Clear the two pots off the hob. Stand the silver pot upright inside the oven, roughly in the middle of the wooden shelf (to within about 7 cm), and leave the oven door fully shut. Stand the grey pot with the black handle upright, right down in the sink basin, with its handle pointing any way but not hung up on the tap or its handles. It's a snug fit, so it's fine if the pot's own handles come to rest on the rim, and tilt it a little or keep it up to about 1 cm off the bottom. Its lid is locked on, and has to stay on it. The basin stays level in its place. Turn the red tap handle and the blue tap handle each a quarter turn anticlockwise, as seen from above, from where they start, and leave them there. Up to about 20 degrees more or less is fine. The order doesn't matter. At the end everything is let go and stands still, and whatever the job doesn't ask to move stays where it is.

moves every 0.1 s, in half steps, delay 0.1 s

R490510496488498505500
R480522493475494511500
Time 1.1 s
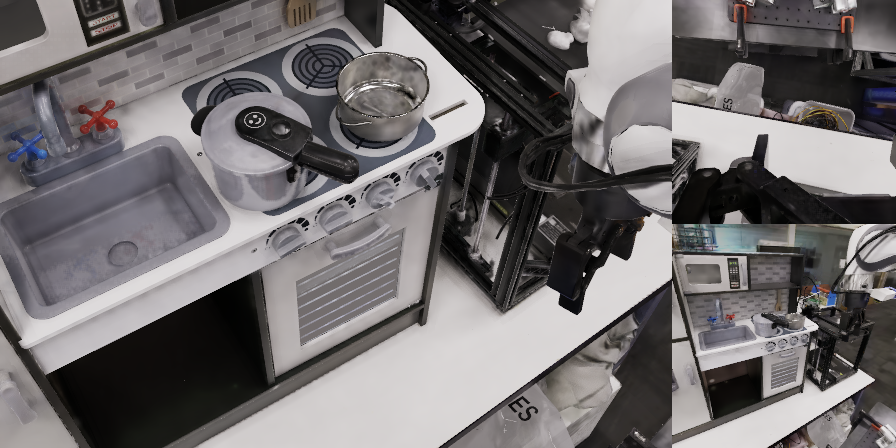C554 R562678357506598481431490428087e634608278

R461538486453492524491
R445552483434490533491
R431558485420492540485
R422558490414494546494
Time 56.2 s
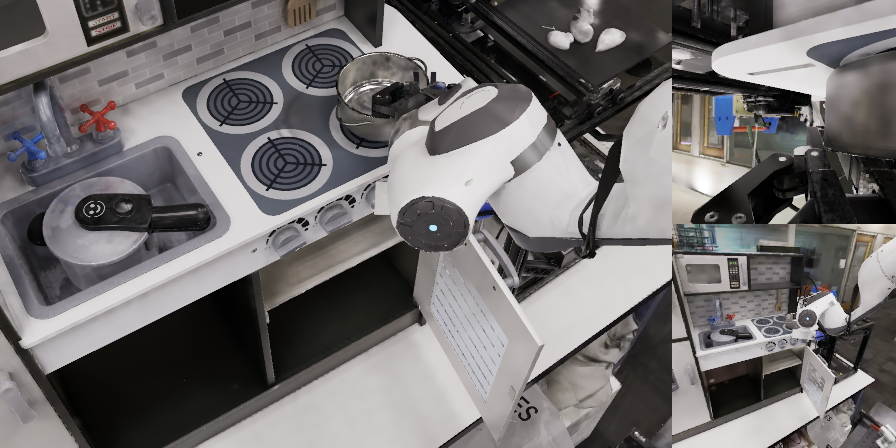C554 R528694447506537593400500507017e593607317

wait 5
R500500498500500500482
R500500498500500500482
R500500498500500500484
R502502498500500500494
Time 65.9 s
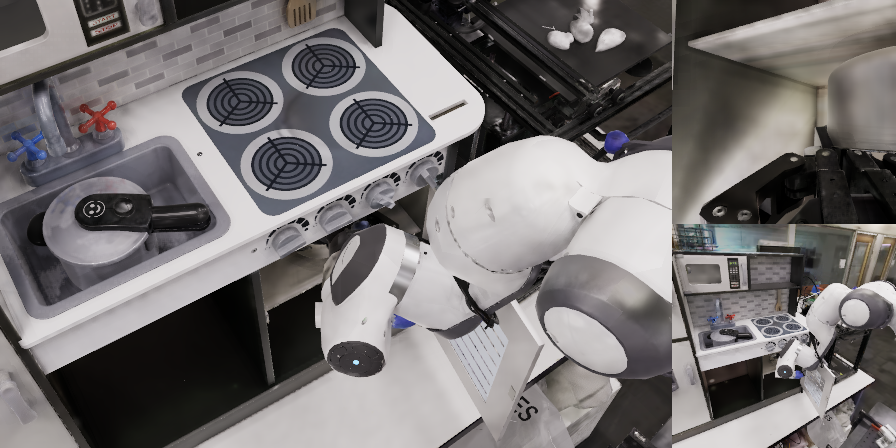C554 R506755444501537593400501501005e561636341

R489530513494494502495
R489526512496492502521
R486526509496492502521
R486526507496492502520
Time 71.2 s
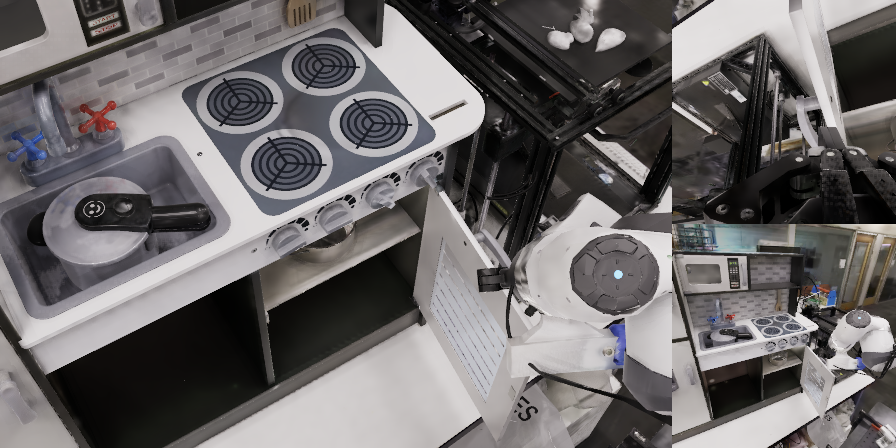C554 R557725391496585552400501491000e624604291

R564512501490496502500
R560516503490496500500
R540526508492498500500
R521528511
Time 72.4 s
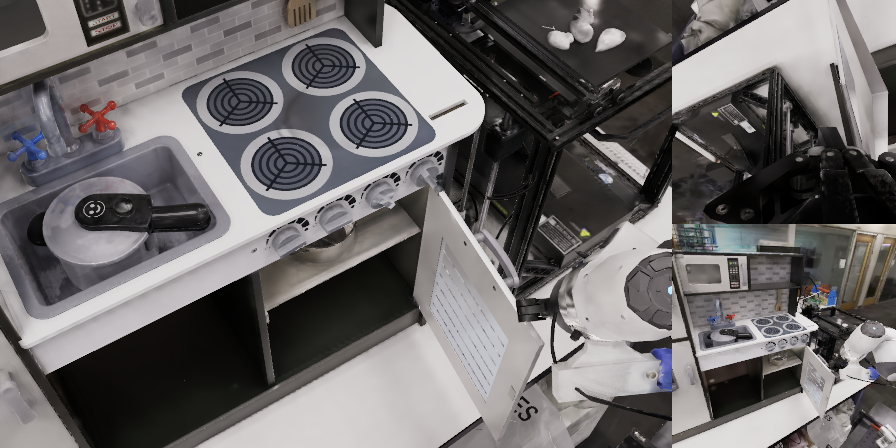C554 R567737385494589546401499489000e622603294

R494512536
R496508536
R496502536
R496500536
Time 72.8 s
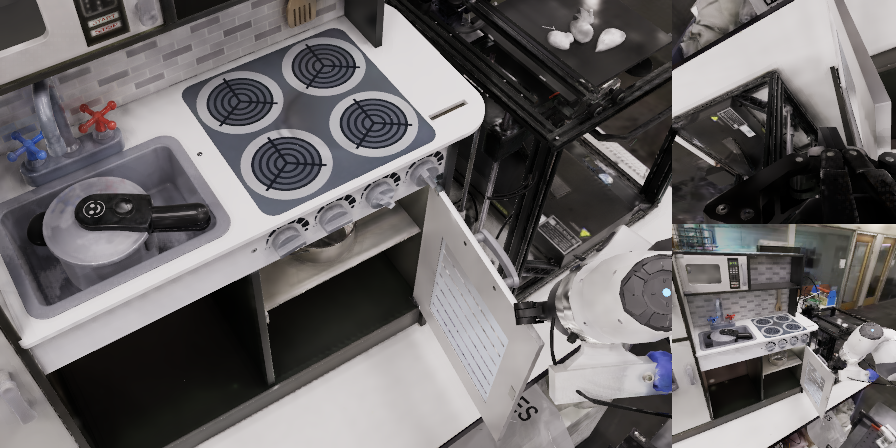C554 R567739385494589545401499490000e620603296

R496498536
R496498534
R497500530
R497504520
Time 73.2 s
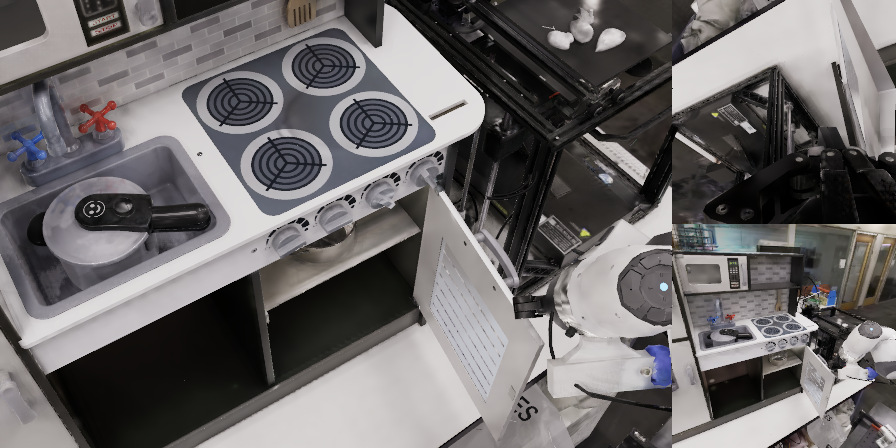C554 R567738388495589546401499490000e619603298

R498504510
hold
hold
R502496496
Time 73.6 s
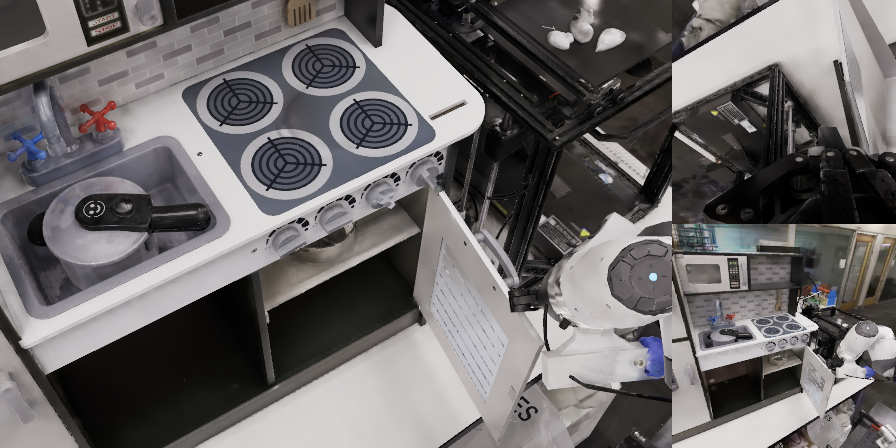C554 R566739390496589546401500490000e616603301

R502494496
R502494496
R502494496
R502494496
R502494496
R502494496
R502494496
R502494496
R502496496
R502498496
R502500496
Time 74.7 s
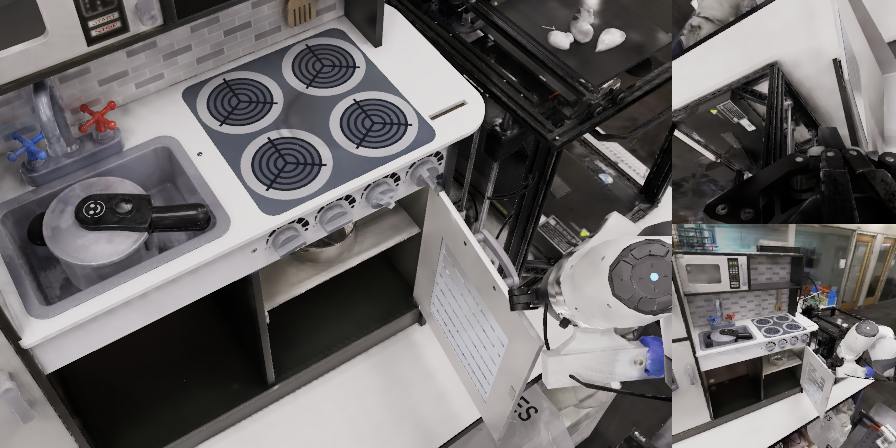C554 R566739390495589546401500490000e617603300

R504502498
R504502498
hold
hold
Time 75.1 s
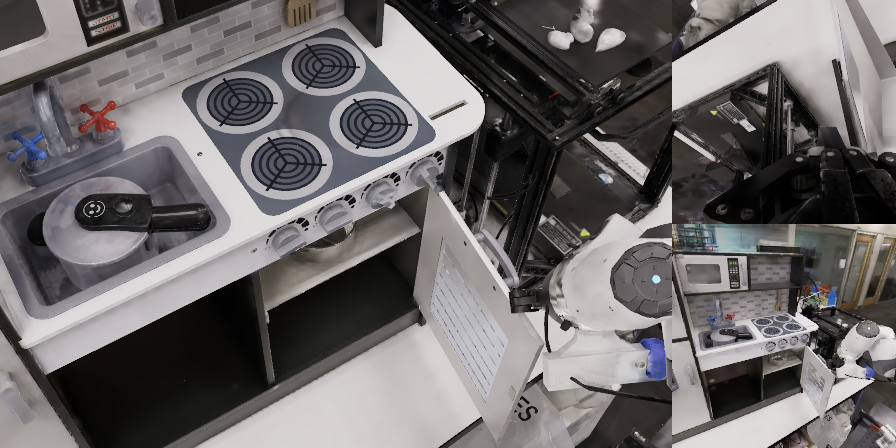C554 R566739390495589546401500490000e617603299

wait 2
R474500493502500500500
R445500481506500500500
R427502474508498500500
R407502471512498499500
R397500477512498499500
R399502483512498501500
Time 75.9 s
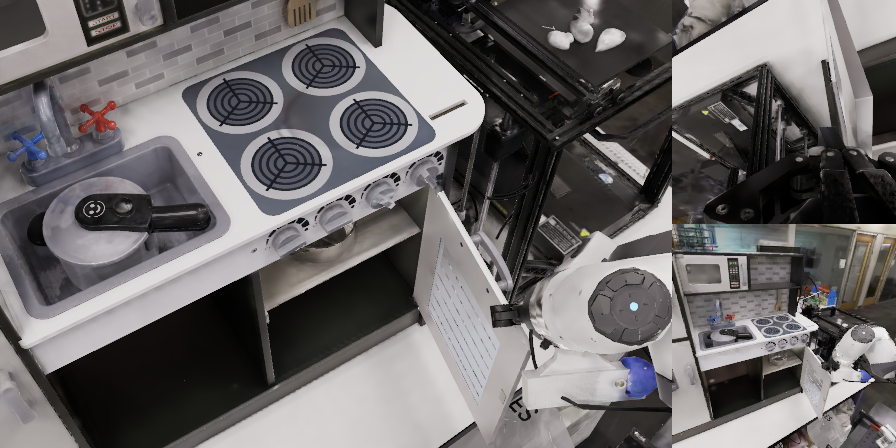C554 R559739385495587549400500490000e615603299

R392506491512498501500
R390514495512498501500
R396522497510498498500
R388532501508498498500
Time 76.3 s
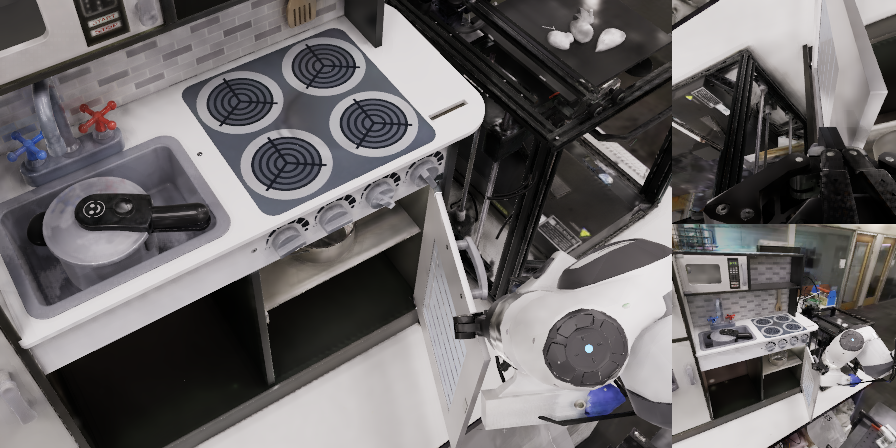C554 R547737382494582556400499490000e612603299

R382538506510498500500
R385540508508498500500
R381546512510498500500
R377548516510498500500
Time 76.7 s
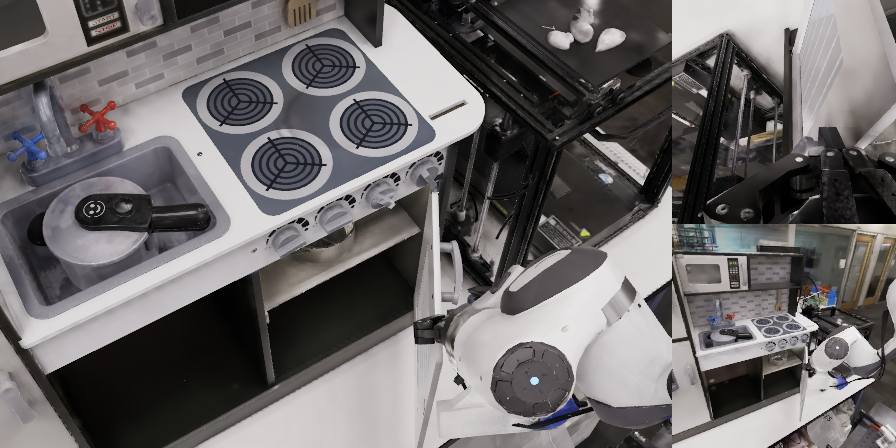C554 R535737383494578562400500490000e605603304

R383548516508498500500
R381552520508498500500
R381554526510498500500
R387554525510498500500
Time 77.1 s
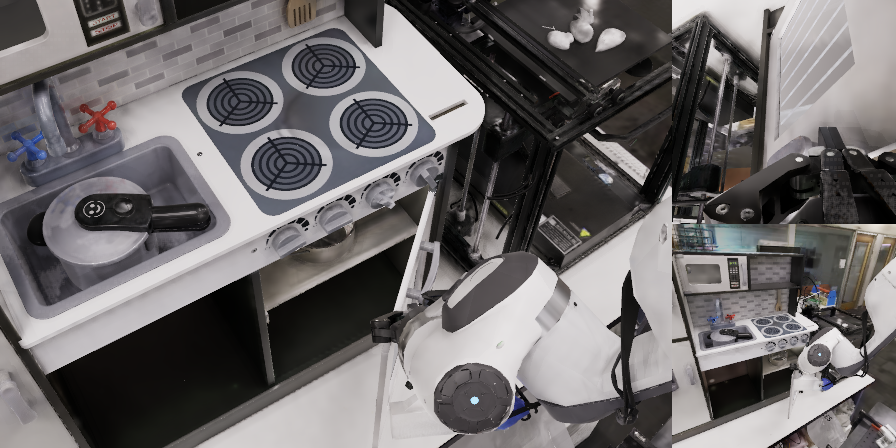C554 R522739387493573568400500490000e595605311

R386556531510498500500
R386558535510498500500
R398554529508498500500
R402556533508498500500
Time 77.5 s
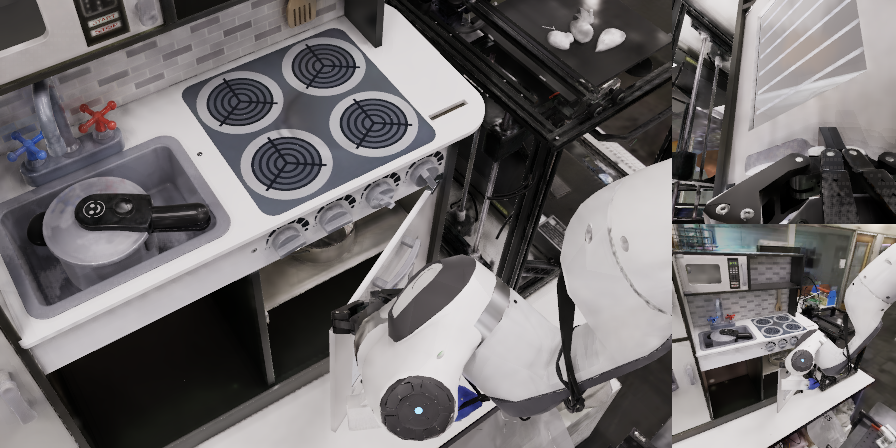C554 R511740393493567574400500491000e586609317

R404554533508498500500
R423550522
R427550520504498500500
R433550519
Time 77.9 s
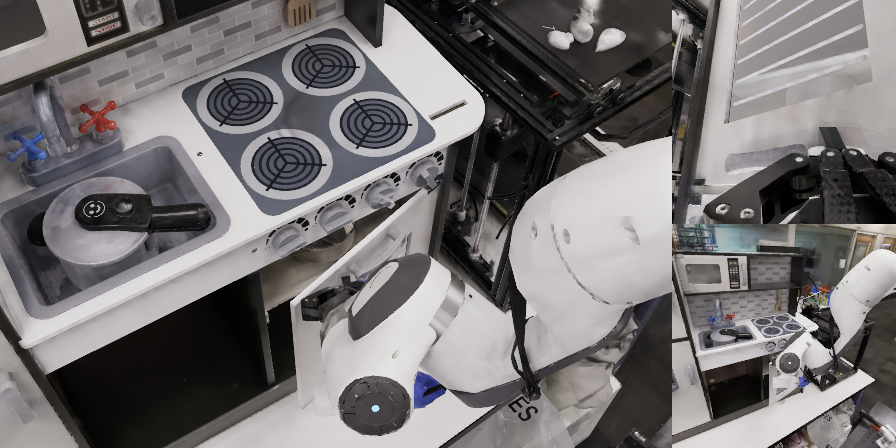C554 R502742400493563578400501491000e579614322

R443546511500496500500
R445546511500496500500
R451544510
R458544506
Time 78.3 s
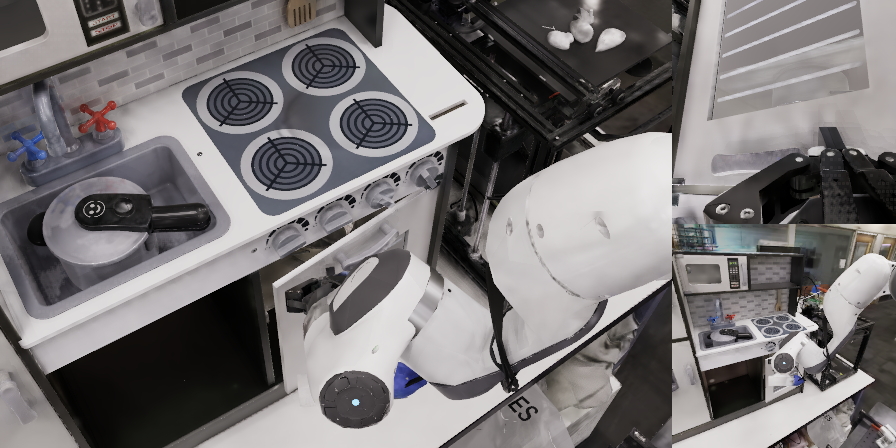C554 R497742404492561579400500490000e575616325

R460544504
R464544504
R466544504
R468544504
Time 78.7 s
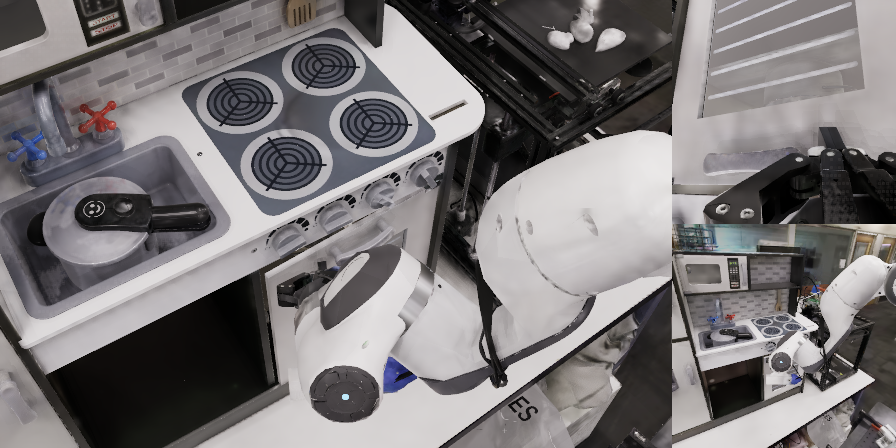C554 R494742406492560580400499490000e574618326

R468546506
R468546506496498496500
R468546506496496496500
R472546501494496496500
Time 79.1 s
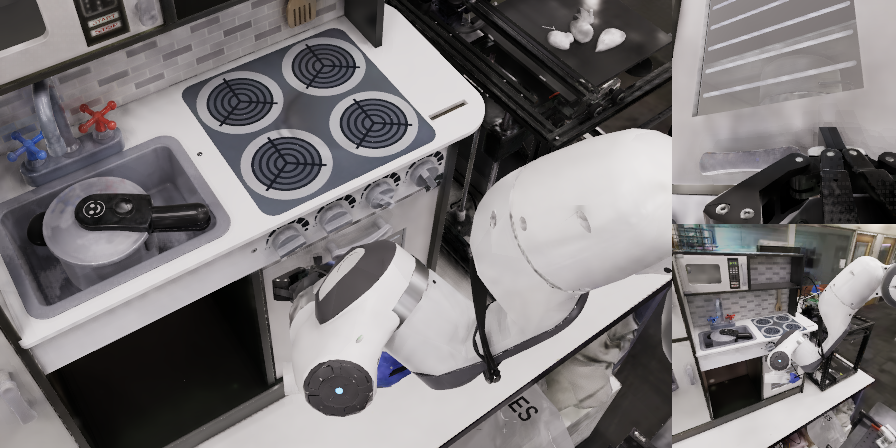C554 R493742408492559580400499491000e573618327

R474546497494496496500
R478546493494496496500
R478546493494496496500
R478546491494496496500
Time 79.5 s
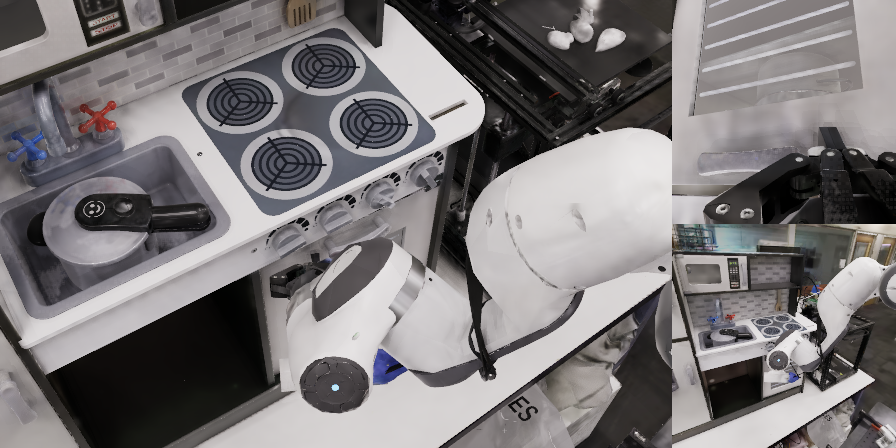C554 R492742409492559580400498491000e572619328

R478546491494496496500
R480544491494496496500
R482536491494496496500
R486524493
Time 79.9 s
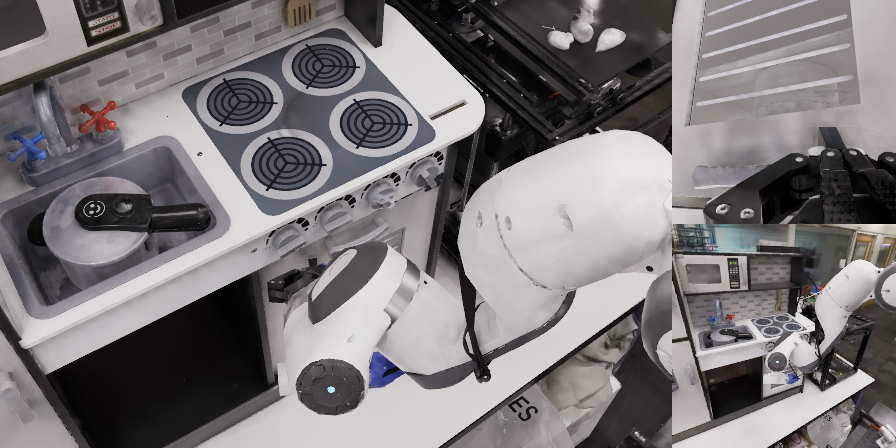C554 R491746408492560579400499491000e571621329

R490508496
R496496500
R500490502
R502490502
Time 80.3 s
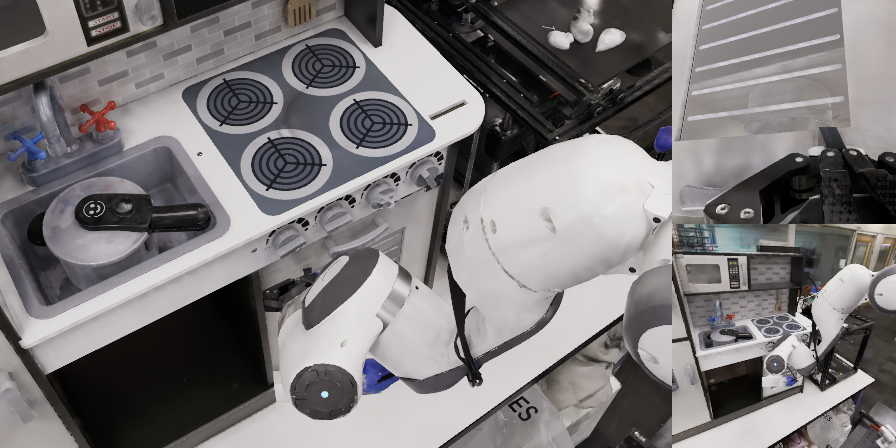C554 R489749407492562578401501489000e569623330

R502490502
R513480485
R524472467
R534460450500500500514
R547452432500502500514
R562450421498502500531
R574448413498504498519
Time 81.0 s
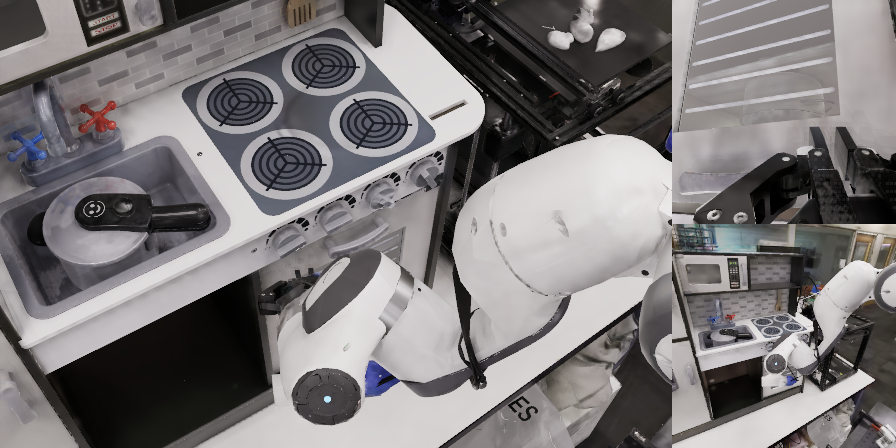C554 R488745404490561578401500487015e571620328

R580448414496506498535
R582450414496506498522
R582450416496506496537
R582452418496506496525
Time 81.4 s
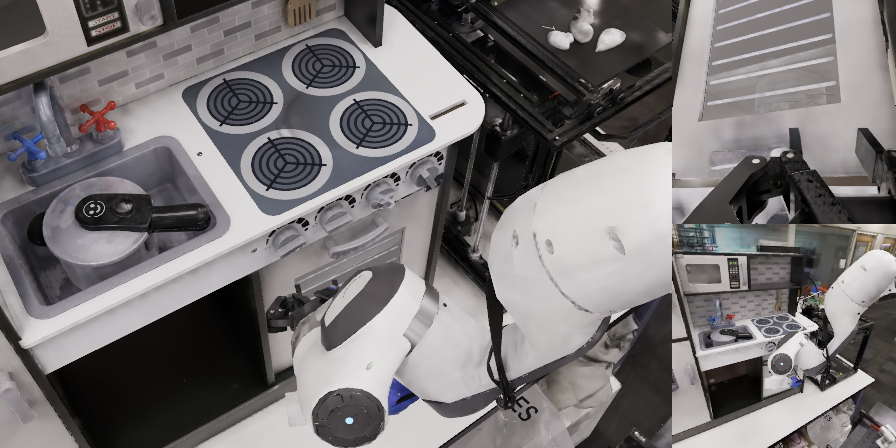C554 R493739395489562577401499487048e577614321

R582452418496506496537
R582452418496506498526
R571466437498506498518
R560478455498504498508
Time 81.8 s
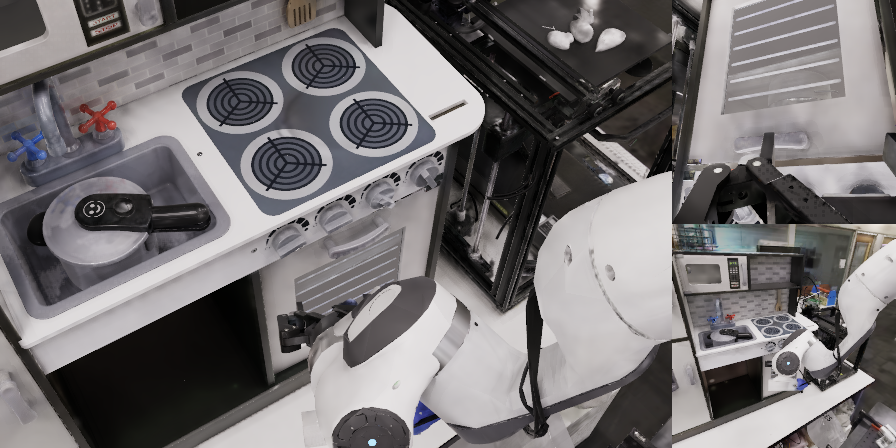C554 R498732386489564577401499487083e585609314

R551492470498506496500
R545500480498506496500
R541504482498506496500
R539504482498506498500
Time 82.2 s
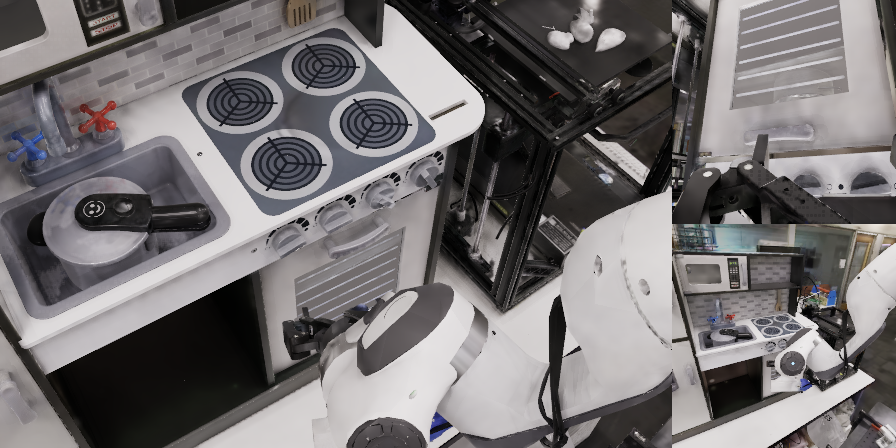C554 R501730383490563577401499487087e588607311

R535500484
R525494489
R512490495
R504492498
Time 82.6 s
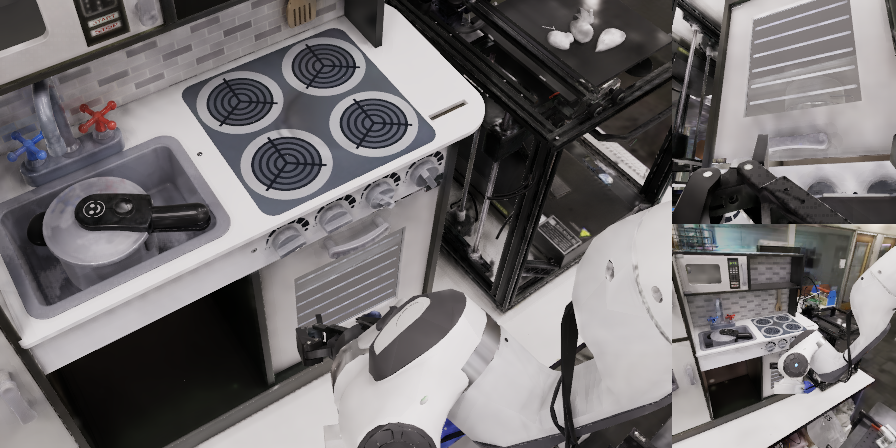C554 R505731381492565576401500489087e590606309

hold
hold
R496504502
R496504502
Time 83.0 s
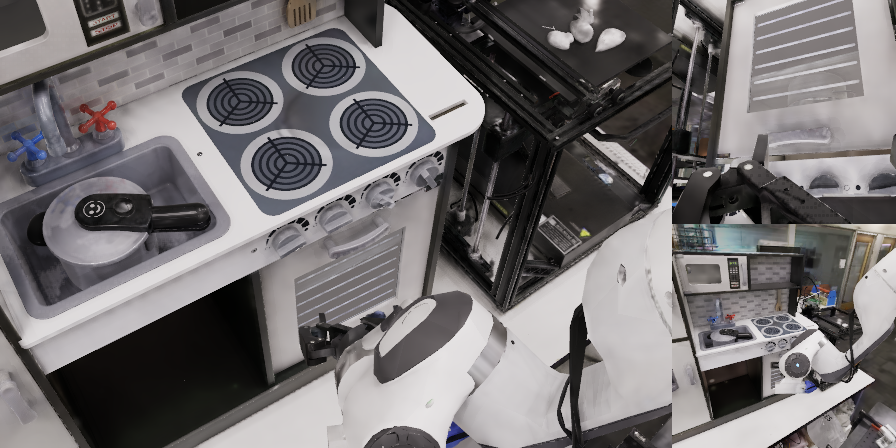C554 R506730381492564577401500489087e591606308

R496504502
R496504502
R496504502
R496504502
R496504502
R496504502
R496504502
R496504502
R496504502
R496504502
R496504502
R496504502
R496502502
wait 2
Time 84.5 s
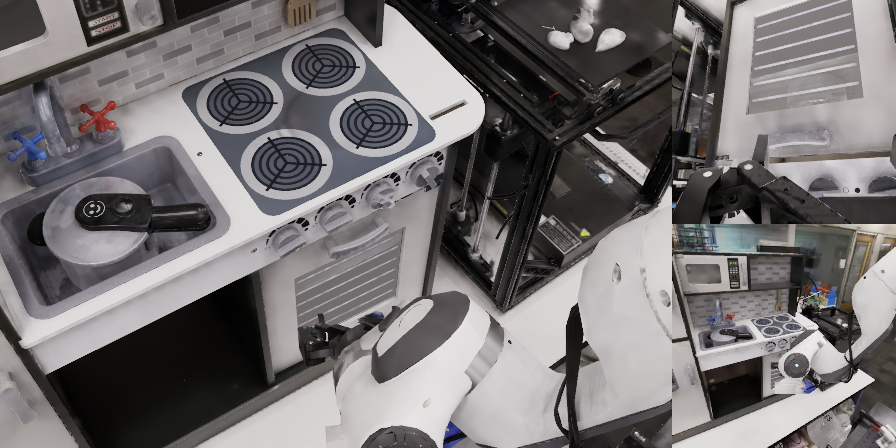C554 R505730381492564576401500490087e591606309

hold
hold
hold
hold
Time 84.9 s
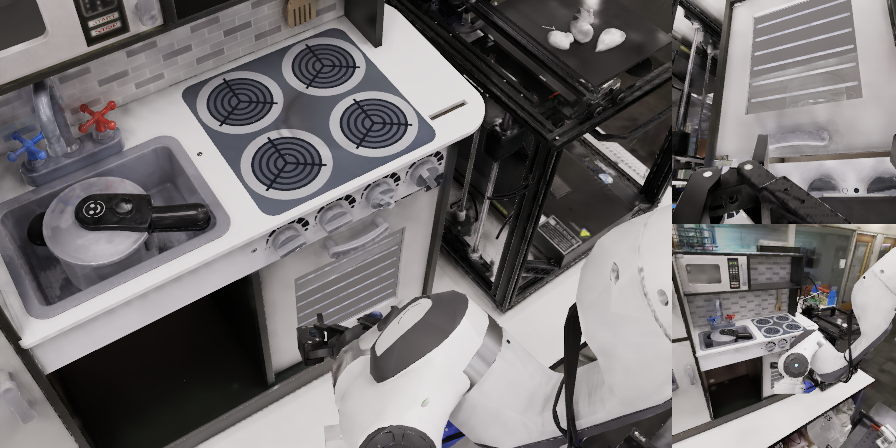C554 R505730381492564576401500490087e590606309

hold
hold
hold
hold
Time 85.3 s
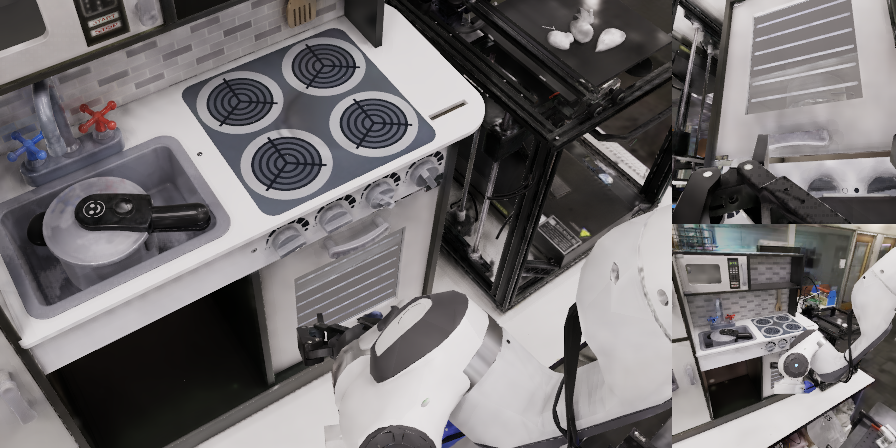C554 R505730381492564576401500490087e590606309

hold
hold
hold
hold
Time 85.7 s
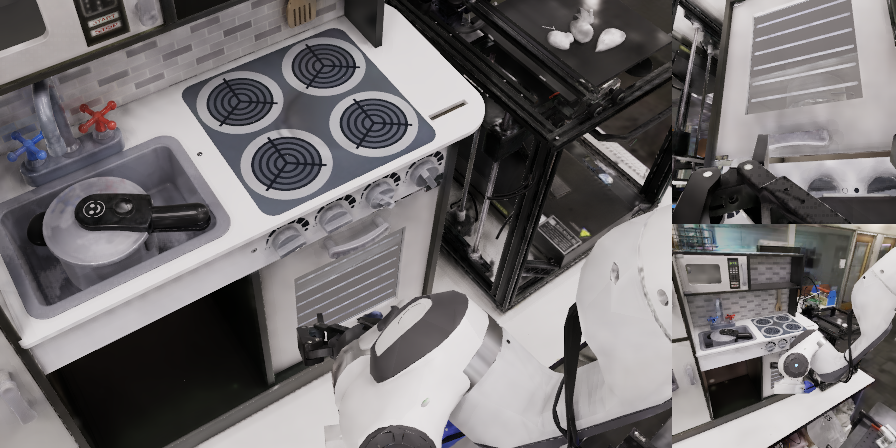C554 R505730381492564576401500490087e590606309

done
